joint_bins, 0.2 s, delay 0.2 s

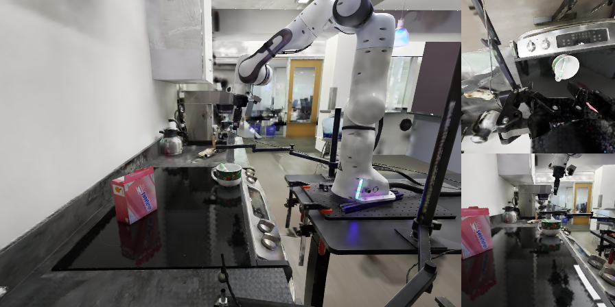R joints -22 -2 -13 -132 7 137 -32, 452 -295 255, 14 0 -99, 14 99 2, 88. Camera 490 814 433, -1 -96 -27, -100 1 0

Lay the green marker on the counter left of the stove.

132 128 133 119 122 140 160 255
